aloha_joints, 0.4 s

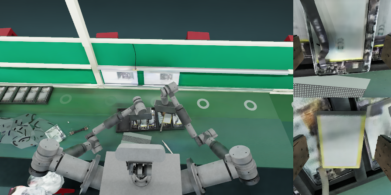R joints 146 -107 -92 -72 5 122 42, 459 -149 64, 1 -17 -99, -21 -96 16, 67. L joints 39 117 -62 -80 -25 110 -70, 397 31 58, 1 -9 -100, 7 -99 9, 78. Camera -165 -30 1217, 56 3 -83, 4 -100 -1
[0.674, 2.050, -1.087, -1.394, -0.438, 1.912, -1.214, 1.00, 2.546, -1.868, -1.603, -1.260, 0.091, 2.127, 0.742, 0.86]

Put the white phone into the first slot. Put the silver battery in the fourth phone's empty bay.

[0.696, 2.052, -1.084, -1.394, -0.434, 1.901, -1.221, 1.00, 2.514, -1.871, -1.618, -1.271, 0.090, 2.102, 0.736, 0.85]
